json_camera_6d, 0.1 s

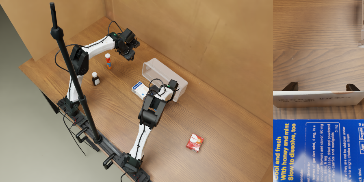R 122 68 1460, -32 21 93, 72 -58 38, 69. L -41 -222 1478, 30 25 92, 70 60 -38, 39. Camera 1302, 0 -53 -85
{"right": {"position": [0.122, 0.068, 1.460], "rotation": [-0.612, -0.790, -0.034, 0.724, -0.578, 0.376], "gripper": 0.069}, "left": {"position": [-0.041, -0.222, 1.478], "rotation": [0.646, -0.763, -0.004, 0.703, 0.598, -0.384], "gripper": 0.039}}

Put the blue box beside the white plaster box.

{"right": {"position": [0.116, 0.073, 1.469], "rotation": [-0.611, -0.788, -0.068, 0.712, -0.585, 0.389], "gripper": 0.064}, "left": {"position": [-0.041, -0.221, 1.478], "rotation": [0.647, -0.762, -0.003, 0.703, 0.598, -0.385], "gripper": 0.040}}
